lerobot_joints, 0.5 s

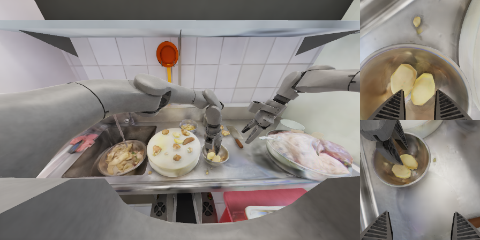R joints 34 -80 -127 -96 30 -29 73, 225 -376 196, 3 31 -95, 94 -32 -8, 98. L joints -5 -13 114 -50 23 -49 -44, 213 -189 69, 7 -15 -99, 50 86 -10, 48. Base. Camera -233 24 618, 84 0 -55, 0 -100 -1
{"right_j1.pos": 34.4, "right_j2.pos": -79.7, "right_j3.pos": -127.3, "right_j4.pos": -95.8, "right_j5.pos": 30.2, "right_j6.pos": -28.6, "right_j7.pos": 72.9, "right_grip.pos": 81, "left_j1.pos": -4.8, "left_j2.pos": -12.6, "left_j3.pos": 113.5, "left_j4.pos": -50.3, "left_j5.pos": 22.5, "left_j6.pos": -49.2, "left_j7.pos": -44.0, "left_grip.pos": 40, "forward.pos": 0.0, "left.pos": 0.0, "turn_left.pos": 0.0}

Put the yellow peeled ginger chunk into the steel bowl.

{"right_j1.pos": 34.4, "right_j2.pos": -79.7, "right_j3.pos": -127.3, "right_j4.pos": -95.8, "right_j5.pos": 30.2, "right_j6.pos": -28.6, "right_j7.pos": 72.9, "right_grip.pos": 82, "left_j1.pos": -10.3, "left_j2.pos": 0.3, "left_j3.pos": 108.0, "left_j4.pos": -68.1, "left_j5.pos": 8.2, "left_j6.pos": -35.9, "left_j7.pos": -60.7, "left_grip.pos": 40, "forward.pos": 0.0, "left.pos": 0.0, "turn_left.pos": 0.0}
